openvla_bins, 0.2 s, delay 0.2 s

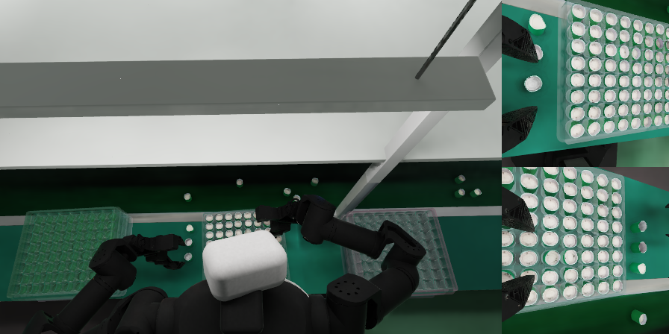R 34 246 1237, -50 39 77, -7 -91 42, 59. L -254 329 1199, 50 33 80, 7 91 -42, 60. Camera 1334, 0 -41 -91

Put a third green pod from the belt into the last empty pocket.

132 128 127 128 127 128 165 128 128 127 128 128 128 166
